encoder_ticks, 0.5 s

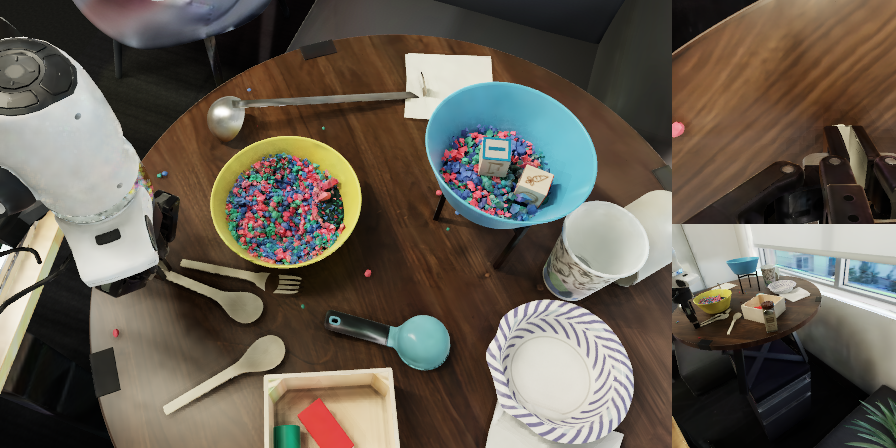R joints 11 -16 7 -161 2 147 31, 353 116 15, 1 0 -100, 24 97 1, 9. Camera 606 -112 668, -8 44 -89, 98 17 0
2179,1865,2131,212,2072,3719,2396,9

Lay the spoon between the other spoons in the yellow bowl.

2180,1805,2127,235,2076,3628,2394,0
